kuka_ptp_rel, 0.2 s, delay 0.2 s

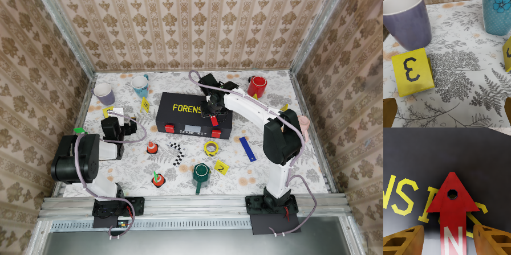R joints 32 109 91 -51 8 21, 379 -79 120, 36 6 -93, 20 -98 1, 42. L joints -1 91 21 45 -8 5, 377 342 64, 88 17 -44, 13 -98 -12, 93. Camera -159 8 901, 51 0 -86, -1 -100 -1

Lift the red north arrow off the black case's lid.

R: PTP_REL {A1 -0.08, A2 -0.01, A3 0.12, A4 0.02, A5 -0.06, A6 -0.10}
